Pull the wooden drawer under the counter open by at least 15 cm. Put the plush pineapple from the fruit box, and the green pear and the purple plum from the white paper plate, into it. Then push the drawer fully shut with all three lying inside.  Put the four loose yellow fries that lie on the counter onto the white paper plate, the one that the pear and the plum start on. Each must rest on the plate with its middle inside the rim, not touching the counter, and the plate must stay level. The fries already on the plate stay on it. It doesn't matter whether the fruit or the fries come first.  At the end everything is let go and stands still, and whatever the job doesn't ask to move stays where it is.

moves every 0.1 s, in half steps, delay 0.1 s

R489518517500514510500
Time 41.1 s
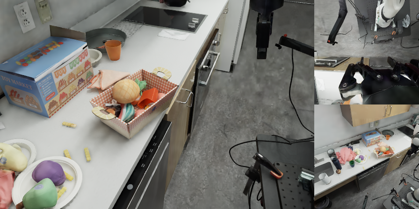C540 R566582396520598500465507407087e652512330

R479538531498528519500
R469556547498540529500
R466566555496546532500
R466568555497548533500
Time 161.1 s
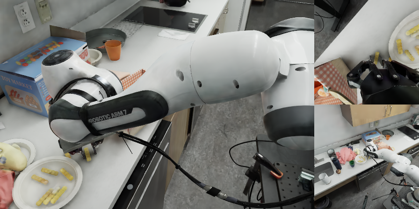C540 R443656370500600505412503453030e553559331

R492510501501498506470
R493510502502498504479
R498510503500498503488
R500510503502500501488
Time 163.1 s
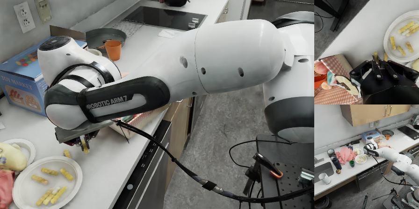C540 R441648371498600504412500453011e554557332

R506496499
R504502501
R503506500
R503506502
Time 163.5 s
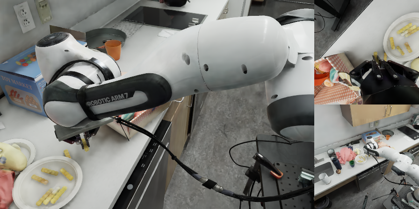C540 R442646371499600505412501452011e555556332

R502506501
R500504503
hold
hold
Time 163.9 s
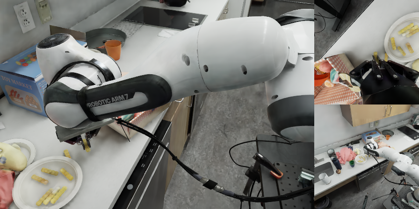C540 R442647371500600505412502452011e555556331

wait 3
R477496477501490506490
R455492456504480511490
R447490444504474511490
R437492434508466513490
R430494434509460514490
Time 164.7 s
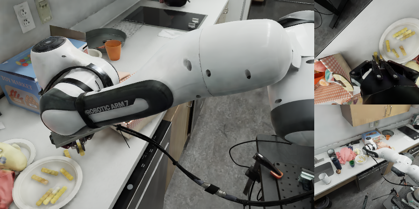C540 R438646365495600506416500446011e555556329

R439500454508466513490
R437508454508464513490
R431514455509458514490
R423520446511456516490
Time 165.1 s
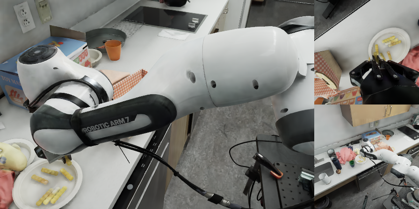C540 R431644356488599509426497433011e555557326

R418522440511454516490
R429522448509462514490
R432520454508468513490
R437518460507472510490
